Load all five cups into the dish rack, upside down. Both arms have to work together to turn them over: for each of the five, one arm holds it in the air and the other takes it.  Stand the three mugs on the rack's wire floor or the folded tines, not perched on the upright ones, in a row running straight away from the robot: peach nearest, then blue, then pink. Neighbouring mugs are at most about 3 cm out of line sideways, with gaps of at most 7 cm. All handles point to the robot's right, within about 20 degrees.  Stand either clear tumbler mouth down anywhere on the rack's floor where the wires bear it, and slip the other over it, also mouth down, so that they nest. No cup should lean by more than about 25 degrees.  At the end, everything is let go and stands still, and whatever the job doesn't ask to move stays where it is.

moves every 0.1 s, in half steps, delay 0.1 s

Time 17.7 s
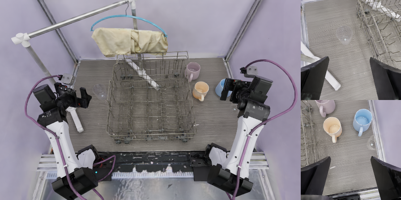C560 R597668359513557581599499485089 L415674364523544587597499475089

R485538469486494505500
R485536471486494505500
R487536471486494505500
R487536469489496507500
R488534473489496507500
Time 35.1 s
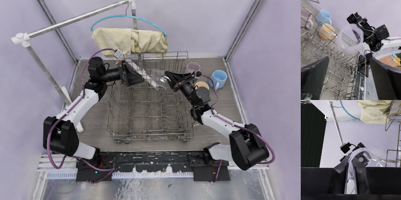C560 R520654381445474580475596514011 L491657376597501524519436425089

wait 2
L508502503498502500500
L518502504498504498500
L537502511496510496500
L547504514496514496500
L539502515498512496500
L535498511500508496500
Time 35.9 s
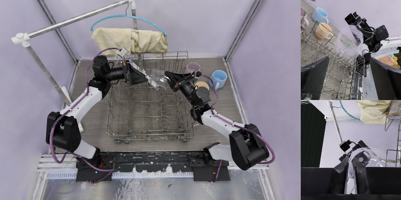C560 R520654381445474580475596514011 L496658378598501519515434427089

L529492506502506496500
L529488508504506496500
L521492508504504496500
L517496509
L515498509
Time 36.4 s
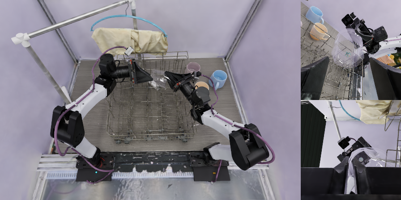C560 R520654381445475580475596514011 L502658378599500515511433427089

L519496508
L519494510
L517496513
L517496513
L511496515504494498500
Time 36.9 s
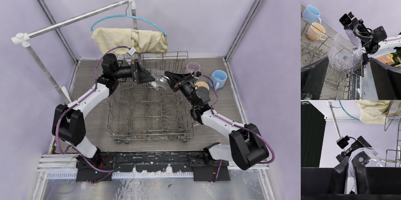C560 R520654381445475580475596513011 L505658377599500512509433427089

L507498513504494498500
L503498514504494498500
L501498514502494498500
L501498514
L501498514
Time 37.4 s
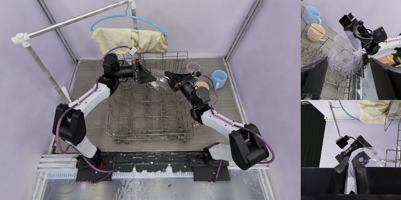C560 R520654381445475580475596513011 L506658378599499512509433426089

L501500512
L501498508
L500496504
L500496502
hold
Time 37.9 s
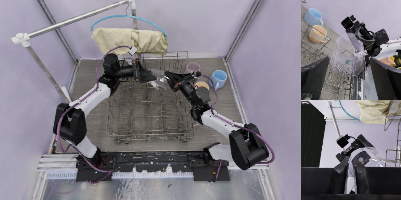C560 R520654381445475580475596513011 L506658379599499515510433426089

hold
hold
hold
L500502498500502502460
L500502498500502502460
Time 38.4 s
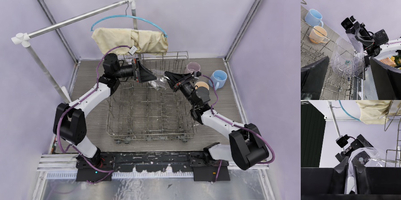C560 R520654381445475580475596513011 L506658379599498515510433426089

L500502498500500502460
L500502496500502502460
L500502496500502502460
L500502496500502502460
L500502496
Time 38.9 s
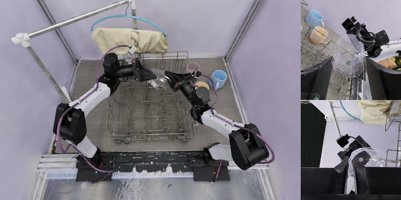C560 R520654381445474580475596514011 L506658380599498516511434426070

L500504496
L500504498
L500504498
L500504498
L500504498
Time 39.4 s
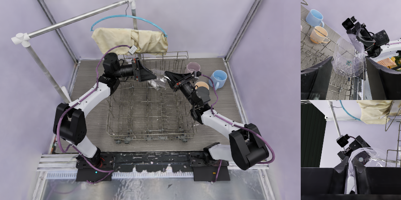C560 R520654381445474580475596514011 L506658380599499516511434426070

L500502498
hold
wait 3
R500502500500500500519
R500500500500500500519
R500500500500498500517
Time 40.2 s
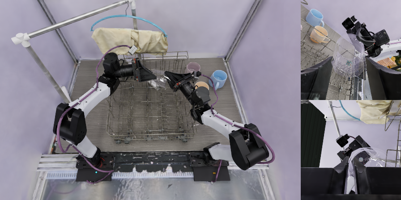C560 R519654381445474580475596514019 L506658380599499515511434426070

hold
L500496502
L500496502
L500496502
L500496502
L500496502
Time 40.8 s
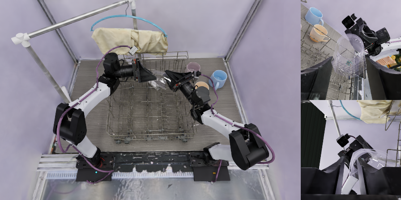C560 R519654381445474579475596514028 L506659379599500514511434426070

R512506495 L500496502
R521508490 L500496502
R543516484500502498500
R560526479500506496500 L500500500
R569534480501510486500 L498506504502496504490
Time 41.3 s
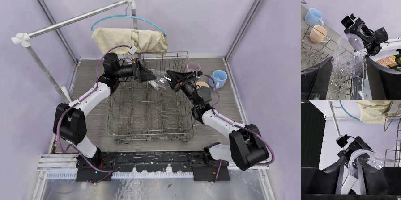C560 R521654381444474579476596514028 L506658379599499514510434425070

R565540488500514478500 L495512506505492508490
R558548499499518466500 L489526511508488517490
R553564508496522456500 L485536515512484525490
R551576514494524450500 L477544512517482535490
R552582516491524447500 L468540507521482538490
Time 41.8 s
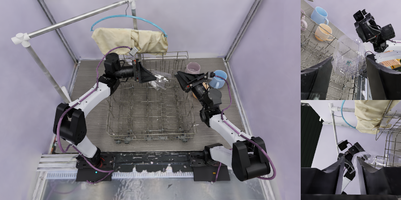C560 R535656381451477584491597521028 L505663381598505518517436425070

R552584520489524445500 L462532497526486542490
R552580520489524445500 L457522490528490544490
R552574518491522443509 L452518484530496546490
R552564518491522443509 L450520478528500546490
R556554515493520442507 L445526471526504548490
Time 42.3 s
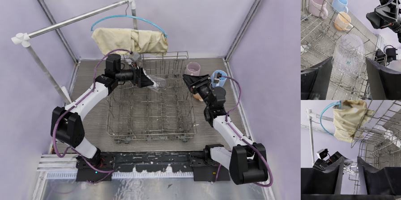C560 R545668385460494591523596516033 L500673382592526528538449423070

R555548513495518442500 L443528465524506548490
R559548511493518442500 L438524459522510548490
R559550511491516441500 L438520455522512548490
R561550507489516441500 L435514449520518548490
R565548506489516441500 L433512446518520547490
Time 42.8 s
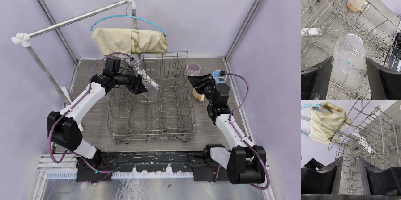C560 R554676388468509594553584510037 L491681378583548529548469418070

R566556502487516441500 L433510440516524547490
R566560498485514439500 L430510436514526545490
R566566494485512439500 L428508432512528545490
R566568492483512439500 L428504430510530543490
R563574489481510439500 L427500426508532542490
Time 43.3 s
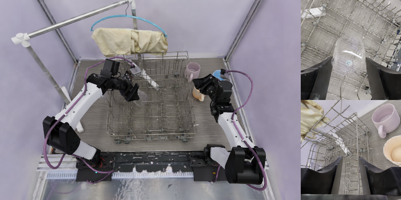C560 R563682389477521595576565504037 L481686371572565525545485412070

R563578487479508440500 L427498424508534542490
R559590483477506442500 L429496422505536540490
R557600481477506444500 L429494422503538538490
R544588480480504456500 L444490435500532528490
R538602473478504460500 L446490436498530526490
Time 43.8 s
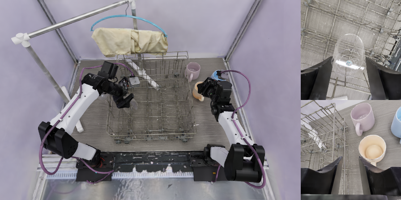C560 R572694388488535593593536498037 L470688361557581517531498405070

R533600469479504462500 L451488438498528522490
R531598469479504464500 L453486440498528522490
R528576476485504471500 L461484447497522516490
R522560478490502475500 L466482451497520512490
R518552478492502477500 L470484454497518510490
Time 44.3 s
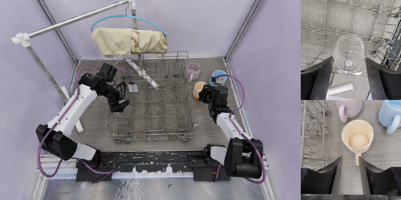C560 R577708384496546589598517495037 L463689355548587510520501402070

R516550479492502479500 L472484456497518510490
R512548479490502481500 L474484460497516508490
R510544481491500485500 L477482462497514508490
R508540481493500487500 L479482464495512506490
R507536483493500489500 L481482465496510504490
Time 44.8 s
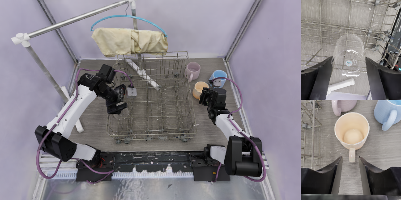C560 R579713383500548587600508496037 L460689353545589507514501401070

R506538481493502489500 L481482464496510504490
R506536481493502489500 L481484464494512504490
R506536479493502489500 L481484464494510504490
R504532482493502491500 L483486465494510504490
R503528484493502493500 L485484469494508503490
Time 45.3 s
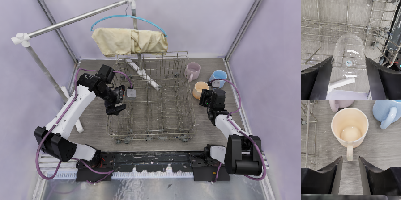C560 R580716382502550587600504496037 L459688351543590506511501401070

R503524484494502495500 L487484471496508502490
R501524484494502497500 L488484473496506502490
R501524484496502496500 L488484473496506502490
R501524484496502496500 L490486475496506500490
R501520486 L492492479496504500490
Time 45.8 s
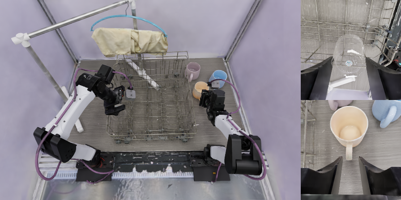C560 R580717381502550586600502496037 L458687350542590505509501400070

R501510492 L495498484
L497502490
L502504496
hold
L504502502
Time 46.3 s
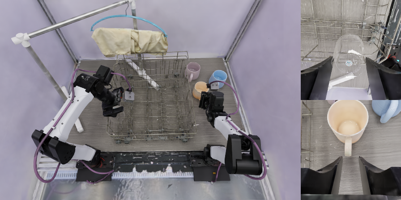C560 R580719379504552585600501495037 L457686347542591503507500400070

L504502502
L504502502
L504502502
L504502502
L504502502
L504502502
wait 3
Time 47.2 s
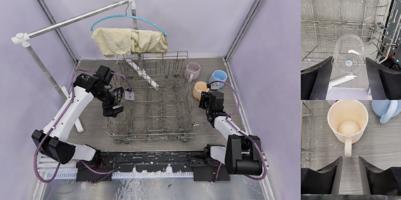C560 R580719379504552586600500495037 L458686347542591503507500400070

hold
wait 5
R498502504 L502508498
R499504506 L504512498500498498490
R497508514 L506526496
R498514520 L505540494500496496490
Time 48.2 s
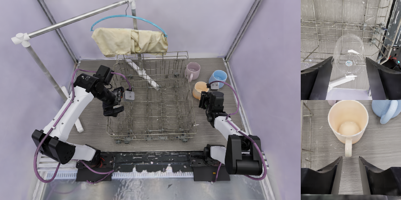C560 R580719380504551586600500495037 L458687348543590503507500400070

R496522528 L505550492
R497522534 L507550491
R497514538 L509554491506500496490
R500504542 L510558495508500495490
R503492538506504499500 L508542497508500497490
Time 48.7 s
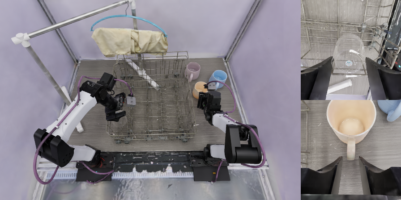C560 R579725382502555584600501497037 L458699346543591501509497400070

R505484540508504499500 L506538501508500497490
R505482540508504499500 L506530505510500495490
R505486538508504499500 L504532504508500497490
R505490532506504499500 L502522500506500497490
R507490530506504499500 L502516502506500497490
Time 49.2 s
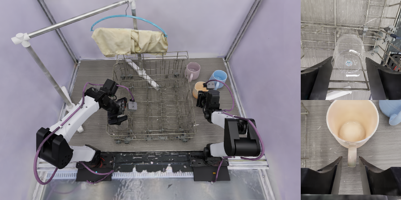C560 R578726385502554584600500497037 L459707345543590501509497400070

R507490532506504499500 L502514502506500497490
R507490534504504500500 L500516498
R507488532 L500512496
R507488530504504500500 L500510498
R506488528504504500500 L500512498
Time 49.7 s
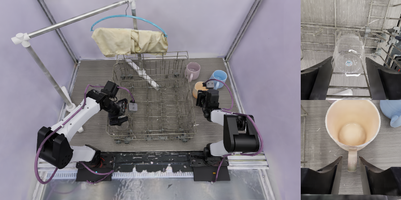C560 R578727387502554584600500497037 L459711346543590502509499400070

R506492528 L500514496
R506494528 L499512494
R506492528504504500500 L500510496
R506490526506504499500 L500510496
R506488524506504499500 L500510496
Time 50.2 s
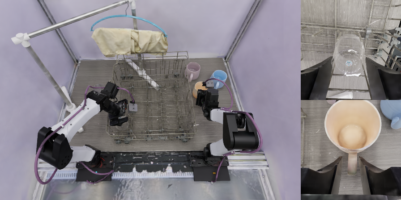C560 R578728388502554584600500497037 L459712346544590503509499400070

R506486522506504499500 L500510496
R506488520 L500510496
R506490518 L500510496
R505490516 L500508496
R505492512 L500508496
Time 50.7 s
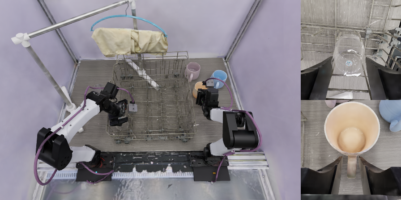C560 R579727390503552585600500497037 L459712346544590504509500400070

R503496506 L500508496
L500508496
L500508498
L500508498
L500508498
R500500500500500502463 L500508498
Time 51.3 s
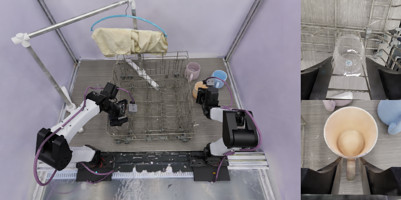C560 R579727391504552586600500496037 L459712346544589504509500400070

R500500500498500502463 L500508498
R498500500500500502476 L500508498
R500500500500498500487 L500508498
R500500498500498500487 L500508498
R500500500500498500487 L500508498
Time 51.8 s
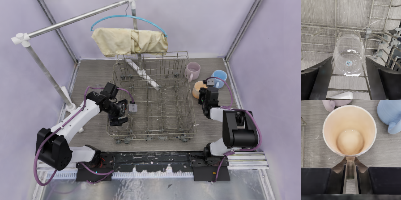C560 R579727391504552585600500495014 L459712346544589504509500400070

L500508498
L500508498
L500508498
L500508498
L500508498
L500508498
L500508498
L500508498
R498490498 L500506498500500502518
R498482498 L500506498500500500518
R497454494 L500504500500500500517
R499426488 L498498500
R503398486500500502490 L498490500
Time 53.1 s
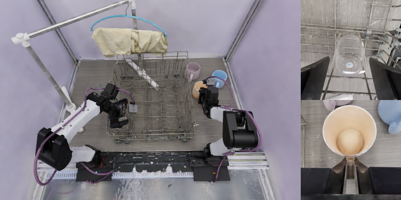C560 R579726390503554584600501496014 L459713346545589505509501400086

R507376493504500504490 L496486500
R510374499506500505490 L496484500
R516382497501500512490 L494470501
R519394488494498519490 L494456499
R519396484490496523490 L494442499
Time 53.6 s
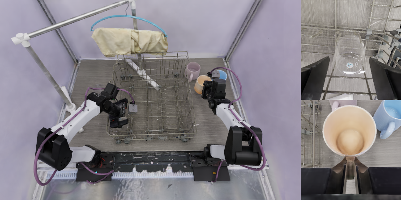C560 R580708389500555583600505497014 L460713346545589505509501400086

R511418485496496518490 L494448497
R504398474494494529490 L494434497498500500500
R501380460493490537490 L494418499500500498500
R484366459492490545490 L505418516505498492500
R473364466494492545490 L517432529509496485500
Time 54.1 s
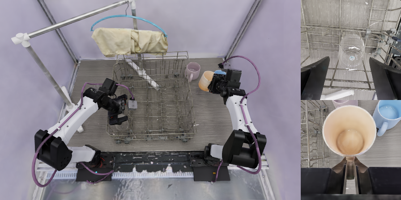C560 R584695387491562578599517498014 L460705347545589506509502400086

R453402468492490543490 L516460525507494487500
R427432468482488546490 L526474540510494481500
R418448475476492546490 L539476561518492474500
R420454483478494542490 L544478568522492472500
R412444485479494542490 L546480572524492470500
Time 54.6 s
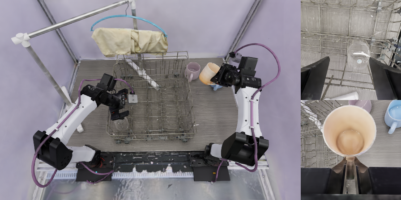C560 R581674384477561576593537498014 L464698352553584512510508401086

R406438484480494544490 L546484570523492468500
R410438486479496540490 L542486567522492470500
R407440488479496540490 L542480567523494468500
R402444486475496540490 L540472567525494468500
R403448488475496540490 L540468567525496468500
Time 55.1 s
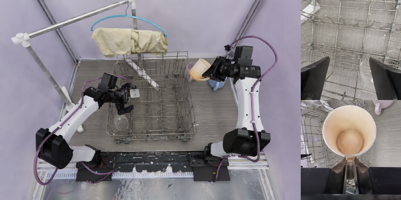C560 R566664384462564567583556495014 L473697363567570525515519403086

R398448487473496540490 L538464563527496468500
R398448485471498541490 L537462561527498466500
R396448483471498539490 L533460557527498466500
R394448481469498539490 L533452555529500465500
R394448477467500539490 L533446553531500465500
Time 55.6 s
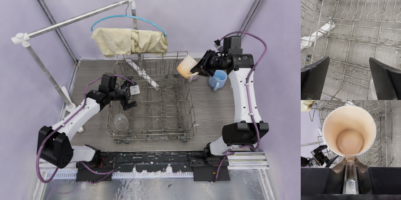C560 R550656385449565557572568487014 L480694372578553533520529406086

R406454476467500537490 L530448548529502467500
R405454474463500539490 L528442542531504465500
R405456474459500542490 L526436540535506463500
R422462475467500535490 L519442533529504469500
R417464471463498535490 L518434527533506467500
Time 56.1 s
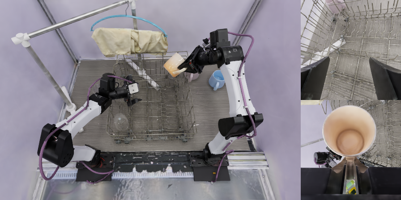C560 R535651384439564547561576475014 L486689376586535536523538410086

R415462467459498538490 L516428523535508467500
R417470465453496540490 L513424511541510462500
R419486463449496542490 L510420505543512462500
R440510459445496541490 L505416492545514464500
R456528460447496537490 L503416488545514466500
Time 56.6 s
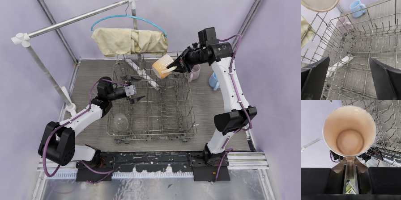C560 R522649382428561533547578459014 L490682377593512534525548416086

R469526465459496532490 L497424488540510473500
R475508464471496531490 L495438488534508477500
R479488462480494530490 L491448489529504481500
R482478459484494529490 L489458491523502486500
R486472457488494527490 L488466495517500489500
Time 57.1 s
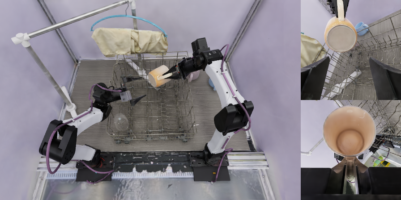C560 R517661380422560517537567436014 L492672372597490523524562425086

R488470459490494525490 L488470501515498489500
R491468461492494523490 L488476505511496491500
R491468463492494521490 L488480505509496491500
R493472462490494521490 L486484505507496493500
R495474460490496521490 L486486505505496494500
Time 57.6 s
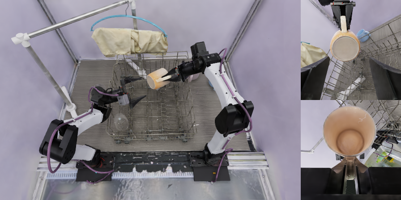C560 R516663378418556514534565432014 L492668369597483517524568430086

R495472462492496519490 L487490509503494494500
R495466464494496519490 L489492513499492494500
R493458468497494516490 L489494517498492496500
R495458468499494516490 L490496521498492496500
R495460466497494514490 L490496521496490498500
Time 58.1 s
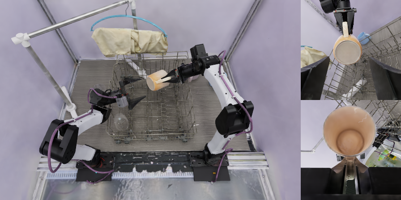C560 R516665377417555512532564430014 L491667367597481514524570432086

R497460468497494514490 L490496521496490496500
R495464468497494514490 L490496519496490498500
R496474476497496512490 L492496519496492498500
R497490484495496506490 L495496514498492498500
R498504496 L497496510
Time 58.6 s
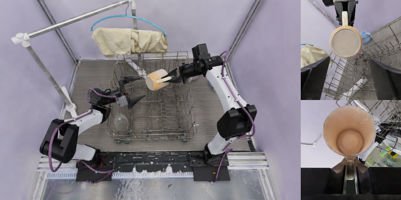C560 R515659373414550511530567432014 L490667368597481517525569432086

R500510504 L501496506
R501510506 L502496504
R501512506 L502494500
R498510504 L502494498
R499510506 L502492498
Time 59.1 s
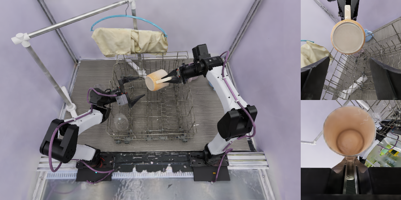C560 R515659373413549510529566431014 L490668370596481520527568432086

R501508506 L502492498
R501506506 L502492498
R500502504 L502492498
L502496496
L502496496
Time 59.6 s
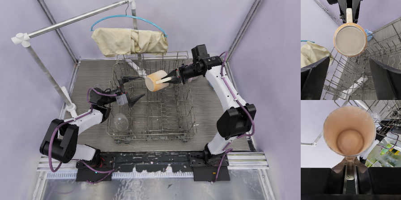C560 R515660373413549509530564429014 L490667370596481520528568432086

L502498496
hold
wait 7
L506498499500502498500
L512498501498500496500
L520496502497500492500
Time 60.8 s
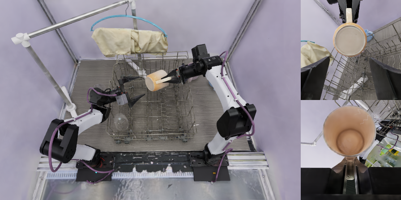C560 R515660373413549509530565430014 L490667370596481520528568432086

L528496504493500491500
L525498510493498491500
L521500516491496493500
L524498520492496495500
L530496520492496497500
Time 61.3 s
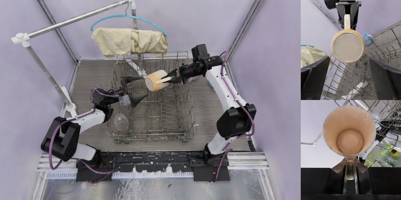C560 R515660373414549509530565430014 L494666369596478518528568432086

L534498521492496497500
L534506521490496499500
L528514524488494501500
L524518524488494501500
L522516524490494503500
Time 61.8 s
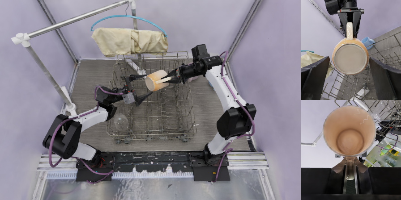C560 R515660373414550509530565430014 L499662369596475516529567432086

L522516522492494503500
L520518522492494503500
L518516521492494503500
L516516521492494503500
L514516519492494503500
